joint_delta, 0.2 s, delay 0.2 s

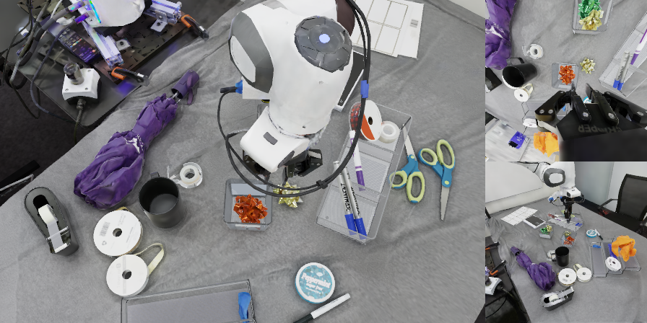R joints 6 37 -21 -92 9 126 30, 665 -154 173, -6 -8 -100, 75 66 -9, 31. Camera 832 -431 847, -31 34 -89, 75 66 0

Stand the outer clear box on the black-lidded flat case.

R493556499590505436545499
